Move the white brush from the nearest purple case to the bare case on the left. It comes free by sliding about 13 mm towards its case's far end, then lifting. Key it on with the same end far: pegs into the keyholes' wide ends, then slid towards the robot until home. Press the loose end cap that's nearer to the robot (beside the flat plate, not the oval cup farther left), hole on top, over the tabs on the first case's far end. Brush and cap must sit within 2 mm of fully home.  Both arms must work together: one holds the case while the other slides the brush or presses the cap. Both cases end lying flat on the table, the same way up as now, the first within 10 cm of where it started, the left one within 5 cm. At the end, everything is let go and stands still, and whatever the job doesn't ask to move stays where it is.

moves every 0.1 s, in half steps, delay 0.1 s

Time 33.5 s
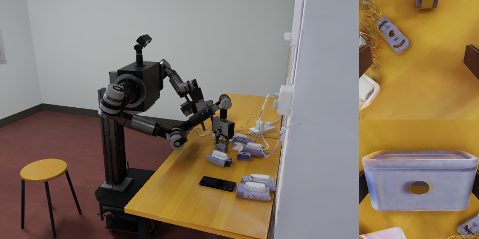C520 R561703686500600500440500580074e493674671 L545683714529587459418500443074e530672809 E500541

R500500500500500498460
R500500500500500500460
R500500500500500500460
R500500500500500500460
hold
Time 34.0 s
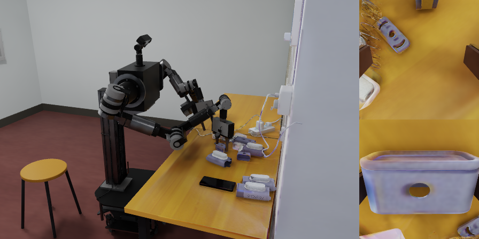C520 R561703686500600500439500580074e493673671 L545683714529587459418500443074e530672809 E500541

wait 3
R500488500
R500476500
R500452500
R500430500500498500490
R506440499500476498490
R509458496500454498490e522472470
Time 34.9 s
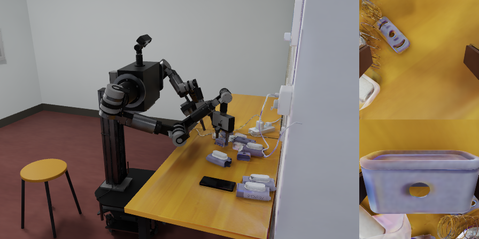C520 R561691686500600500433500574074e497668670 L545683714529587459418500443074e530672809 E500541

R510478491500446500490e518478463
R512490491500442500490
R510494491500440500490
R510494491500440498490
R510494491500440498490
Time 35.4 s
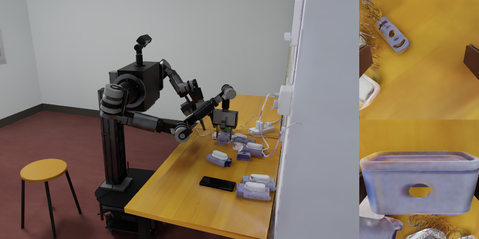C520 R564688684500600500403500525073e500663663 L545683714529587459418500443074e530672809 E500541

R510494491498440500490
R510494491498440500490
R509492496500440500490
R509494496500446500490
R507494496500450500490
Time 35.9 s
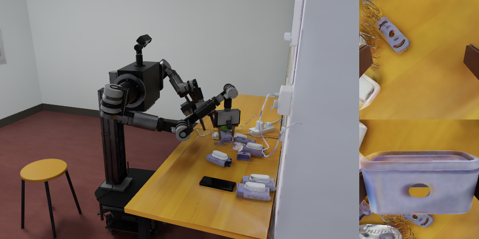C520 R567686682500600499405500468073e501661664 L545683714529587459418500443074e530672809 E500541

R505496497500460500490
R506496499502468500490
R504496499500478500490
R500498502500488500490
hold
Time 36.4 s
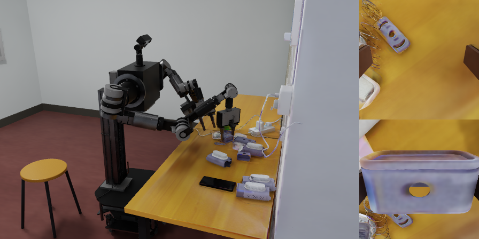C520 R568686682500600500418500443073e501659667 L545683714529587459418500443074e530672809 E500541

hold
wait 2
B501496502
B501491504
B501486505
B501482506
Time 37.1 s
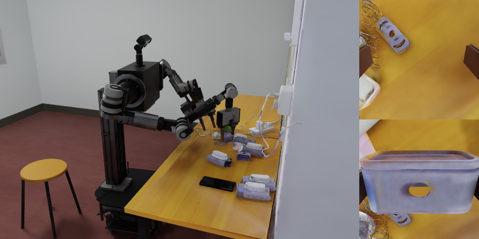C520 R568686681501600500418500443073e501659667 L545683714529587459418500443074e529672809 E500541

B501480506
B501479507
B501479507
B501479507
B501480507
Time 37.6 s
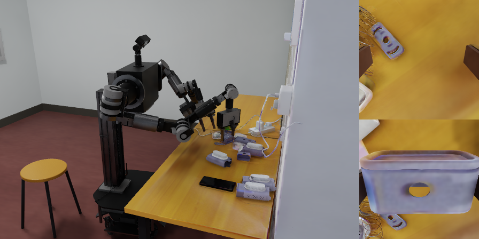C520 R568686677501600500419500441073e501659662 L545683710529587460419500442074e527672804 E500541

B501480507
B501480507
B501480507
B501480507
B501480507
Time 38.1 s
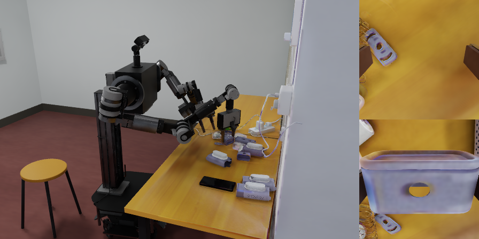C520 R568686674501600500420500440073e502659657 L544683705530587460420500440074e525672800 E500541

B501480507
B501480507
B501479507
B501479507
B501479507
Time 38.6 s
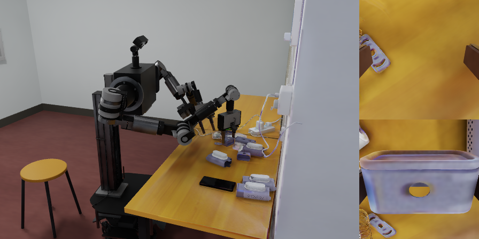C520 R568686670501600500421500439073e502659653 L544683702531587461421500439074e523672796 E500541

B501479507
B501480506
B501480506
B501480507
B501480507
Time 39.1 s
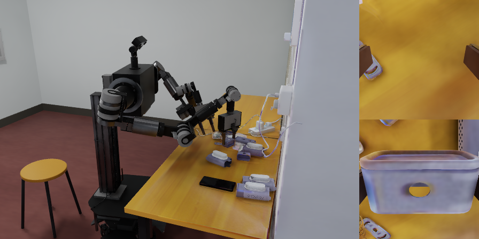C520 R568686666501600500422500438073e502659648 L543683697531587461422500438074e521672791 E500541

B501480507
B501480507
B501480507
B501479507
B501479507
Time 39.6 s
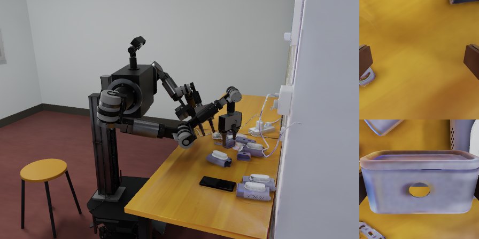C520 R568686662501600500423500436073e502659642 L543683693532587462423500437074e519672786 E500541

B501479507
B501479507
B501480507
B501480507
B501480507
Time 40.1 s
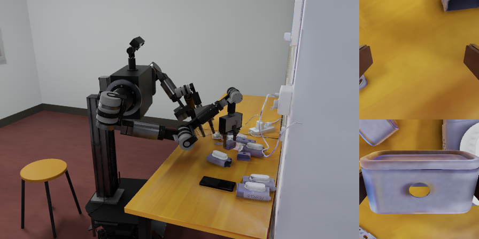C520 R568686658501600500424500435073e503659637 L542683689532587462424500435074e517672782 E500541

B501480507
B501480507
B501480507
B501479507
B501479507
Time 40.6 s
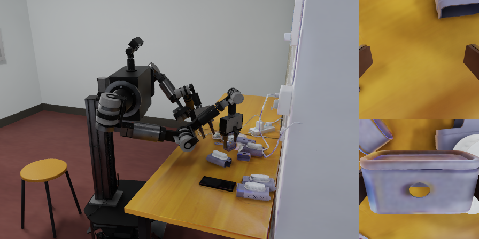C520 R568686655501600500425500434073e503659633 L542683685533587463425500434074e516672777 E500541

B501479507
B501479507
B501480507
B501480507
B501480507
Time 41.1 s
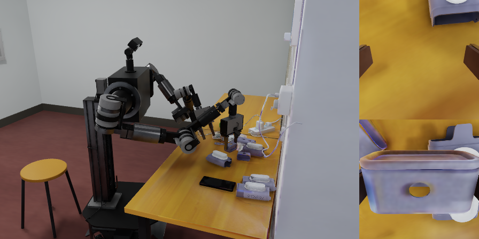C520 R568686651501600500426500433073e504659628 L542683680534587463426500433074e514672772 E500541

B500480507
B500480507
B500480506
B501479507
B501479507
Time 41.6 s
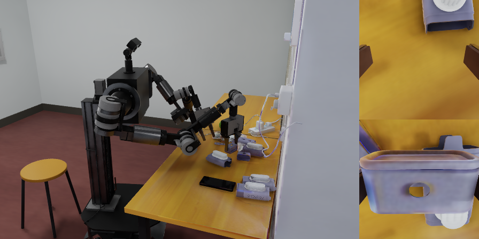C520 R569686647501600500427500432073e505659623 L541683676534587464427500432074e512672768 E500541

B501479507
B501479507
B501480507
B501480507
B501480507
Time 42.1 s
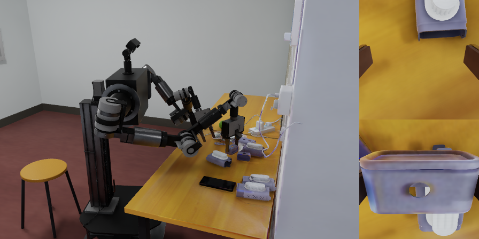C520 R569686643501600500428500430073e505659618 L541683672535587464428500431074e511672763 E500541

B501480507
B501480507
B501479507
B501479507
B501479507
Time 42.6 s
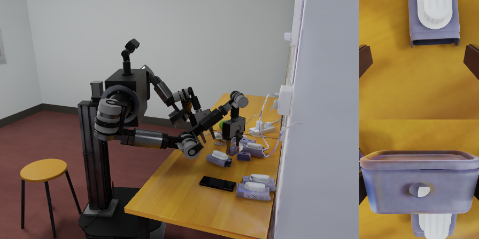C520 R569686640501600500429500429073e506659614 L541683668535587465429500430074e509672759 E500541

B501479506
B500480507
B500480507
B500480507
B501480507
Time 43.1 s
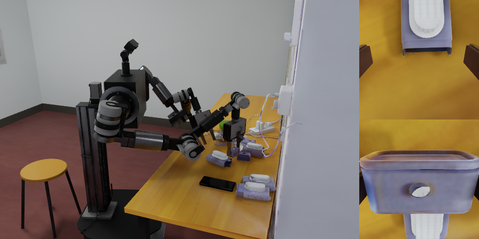C520 R570686636501600500430500428073e507659609 L541683663536587465430500429074e508672754 E500541

B501479507
B501479507
B501479507
B501485505
B501490503
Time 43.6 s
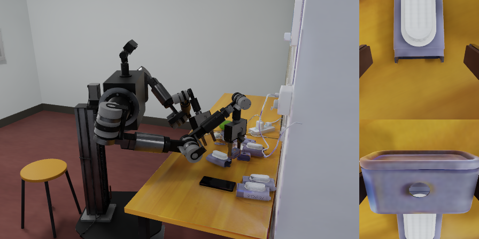C520 R570686632501600500432500427073e508659605 L541683659536587466431500427074e507672750 E500541

B501494501
hold
hold
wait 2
R502506500 L500512502
R502512502 L500524506
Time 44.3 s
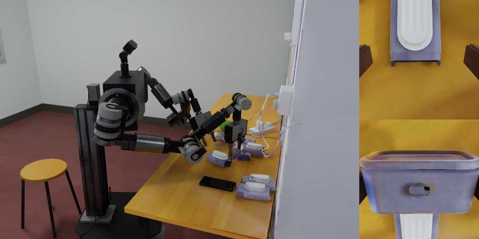C520 R571686631501600500432501427073e508660603 L542684658537587466431500427074e506673749 E500541

R502522504 L498542508
R504530504 L498558508498500502500
R502522502 L498544506
R500512502500502502490 L500526504
R500506502 L500512500e488514496
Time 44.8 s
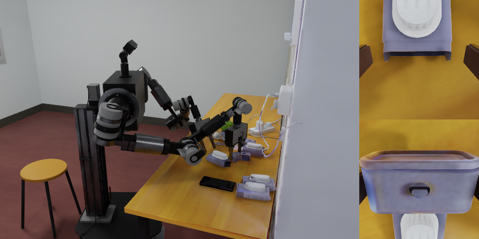C520 R571692632500600500431500427073e507662603 L541695660536587465431499427074e504679753 E500541

Le490510494
hold
hold
hold
R500508500 L502506500
R500518500 L504512500500498498500
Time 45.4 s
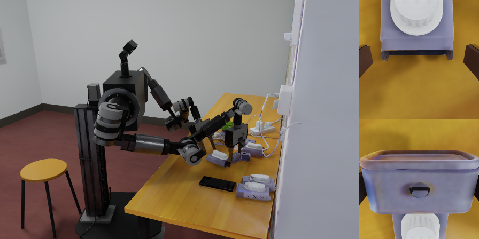C520 R571692632500600500431500427073e507662603 L541696660536587465431499427074e502681753 E500541

R498530500 L504520498
R498538502 L504524496
R496534502 L504524496e480518493
R496526500 L504526496e478520491
R498520500 L500522496
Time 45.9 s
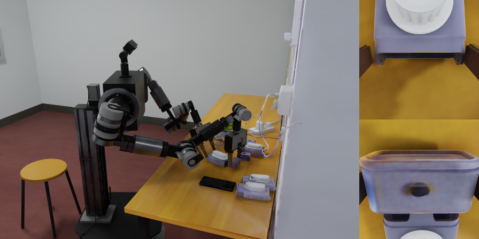C520 R571701632500600500431500427073e505667603 L543702659537586465432500427074e500684753 E500541

R498514502 L500514500
R498506502 L502506500502500500460
Re504500490 L500500500502500500460
Re504500490 L500498500500500500460e492504494
L500500500500500500460
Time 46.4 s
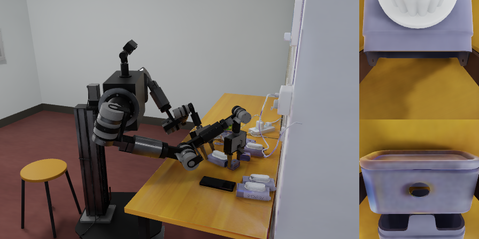C520 R571703633500600500431500428073e504668602 L543704659537587466432500427068e498685752 E500541

L498500498500502500460
hold
hold
hold
hold
R498502500500498500507
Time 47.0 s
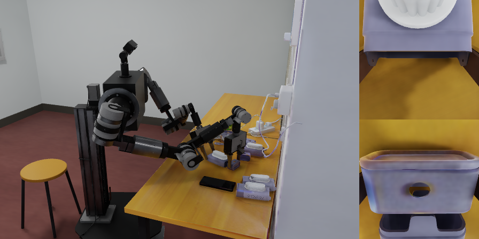C520 R571703633500600500431500428073e504669602 L543704658537587466432500427069e498686752 E500541

R494502500
R492502504
R494502506
R494500504
R494500504
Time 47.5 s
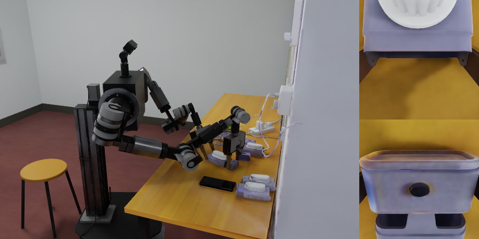C520 R569703633500600500432500427074e503670602 L543704658537587466431500427069e498686752 E500541

R496500506
R496500504
R496500504
R496500504e504500490
R496498502e506500488
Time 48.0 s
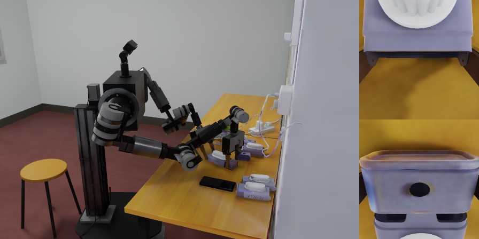C520 R568703635500600500432500427074e503670602 L543704658537587466431500427069e498686752 E500541

R498498500
R498500502
R498500504
R496500504
R496500502
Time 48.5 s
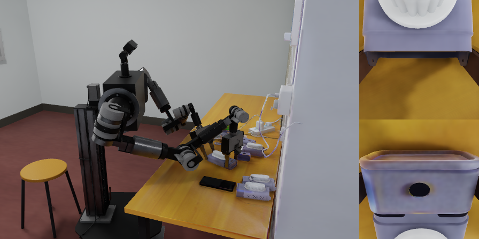C520 R567703635500600500432500427074e503670601 L543704658537587466431500427069e498686752 E500541

R498500502
R498500504
R496498504
R496498504
R496500504
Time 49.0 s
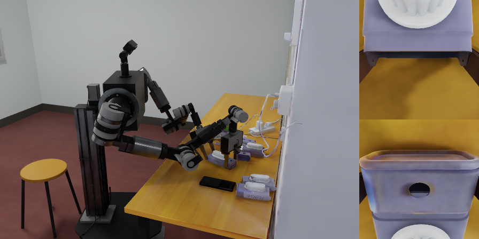C520 R567703636500600500432500427074e503671602 L543704658537587466431500427069e498686752 E500541

hold
Re504498492
Re504498492
hold
hold
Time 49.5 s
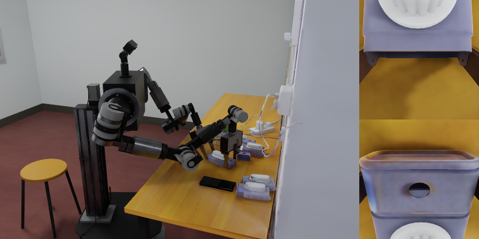C520 R566703636500600500432500427074e503671601 L543704658537587466432500427069e498686752 E500541

hold
R498500502500500500490
R496500502
R496500504
R496500504
R496498502
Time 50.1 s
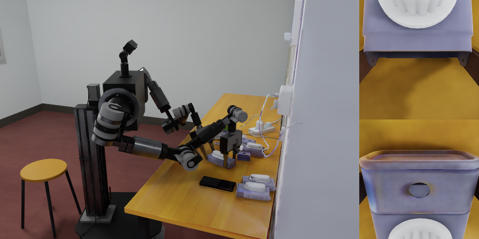C520 R566703637500600500432500427074e503671601 L543704658537587466432500427069e498686752 E500541

R496498504
R496500504
R496500504
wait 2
R500500500
R502500500
R502500500
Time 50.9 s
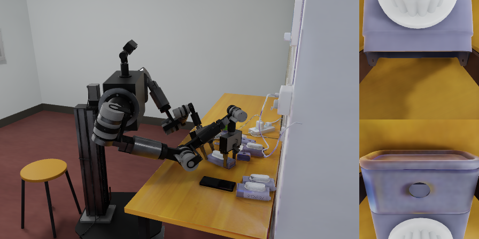C520 R566703637500600500432500427074e503671601 L543704658536587466432500427068e498686752 E500541

hold
Re506498490
Re506498490
hold
hold
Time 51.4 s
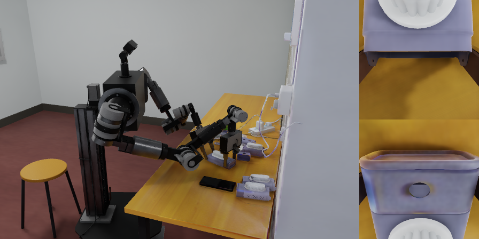C520 R566703637500600500432500427074e503671600 L543704658537587466432500427068e498686752 E500541

hold
R500498500500500500514
hold
hold
hold
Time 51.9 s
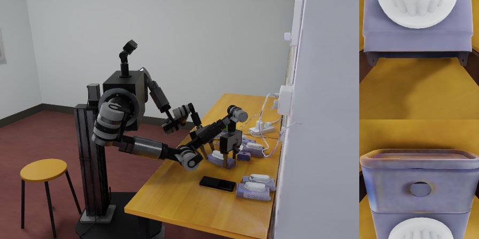C520 R566703637500600500432500427075e503671601 L543704658537587466431500427068e498686752 E500541

hold
R494496506
R486494512
R482492516
R479490521
R477486523
R479486521
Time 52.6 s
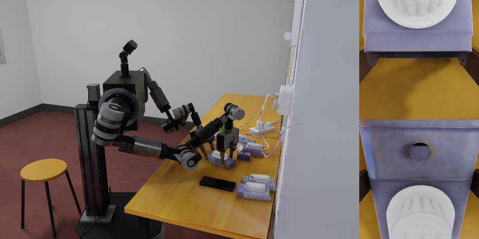C520 R561701641500600500432500427075e502671603 L543704658537587466431500427068e498686752 E500541

R477482523
R473478527
R481484520
R488490510500502500500
R494496504e506498494
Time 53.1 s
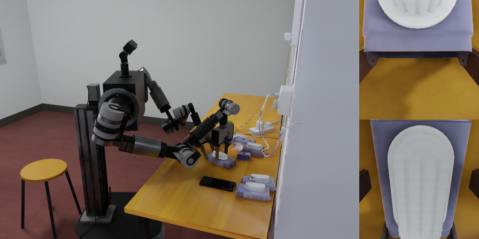C520 R555697647500600500431500427075e500671607 L543704658537587466431500427068e498686752 E500541

Re506498490
hold
hold
hold
hold
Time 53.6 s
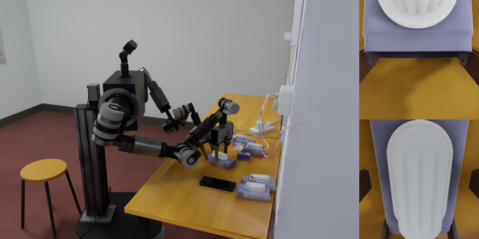C520 R555697647500600500431500428075e501671606 L543704658537587466431500427068e498686752 E500541

hold
R500498500500500500462
R502498500500500500462
R502500500500500500460
R500500500500500500460
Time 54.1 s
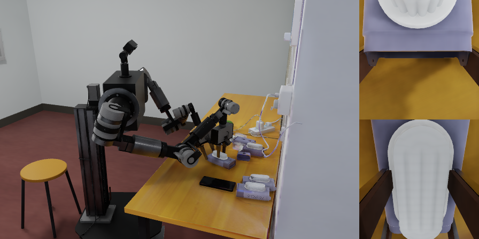C520 R555696647500600500431500427034e501671606 L543704658537587466431500427068e498686752 E500541

R500498500500500500474
R500498500500500500474
R500500500500500500474
R502498498
R504498496
R504498496
R504498496
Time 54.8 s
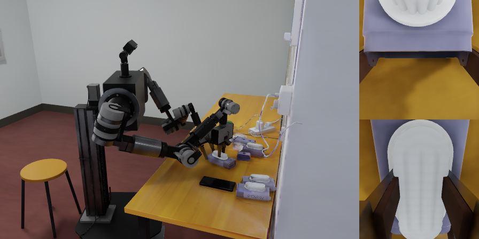C520 R555696646500600500431500428027e501671606 L543704658537586466431500427068e498686752 E500541

R504498498
R504498498
R504500496
R504500496
R502498498e508496488
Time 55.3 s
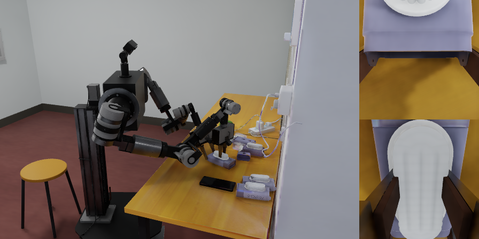C520 R556696645500600500431500428027e502670605 L543704658537586466431500427068e498686752 E500541

R502498498e508496488
R504500496
R504500496
R504498496
R504498498
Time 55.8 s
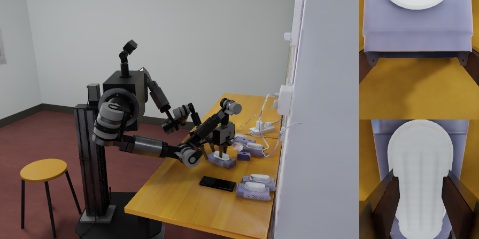C520 R557696645500600500431500428027e503670603 L543704658537586466431500427068e498686752 E500541

hold
hold
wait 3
R500494498
R500488498
R500478500
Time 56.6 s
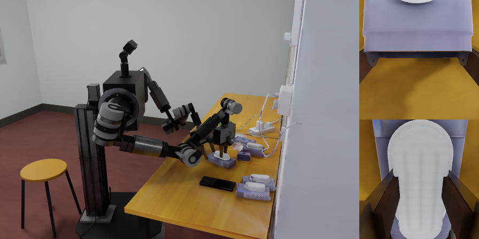C520 R558695644500600500431500427027e504668603 L543704658537586466431500427068e498686752 E500541

R500472502
R508466496500508500490 L500500500500500500514
R516464490500516500490 L500500500500500500506e490506492
R520474488500520500490 Le488508492
R522484487500520500490
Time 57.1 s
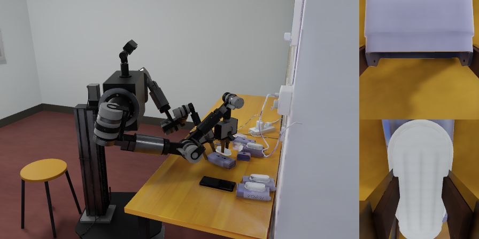C520 R560687642500600500424500435027e506663603 L543704658537586466431500427075e497686751 E500541

R514490492500514498490 L500490502
R508494494500508500490 L500480502
R504496498 L498462502
L496448504
L500444500498508500500
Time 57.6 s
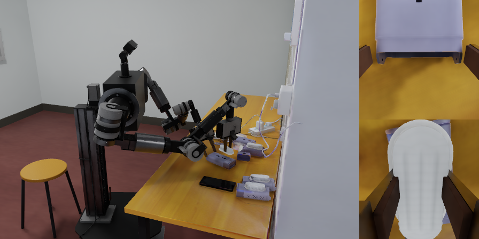C520 R563686641500600500420500440027e508661603 L542698659537587466431500427075e498684750 E500541

L506446498498516500500
L510460496500520500500
L512470494500520500500e530466513
L508480498500512500500e528472517
L506488502500508498500
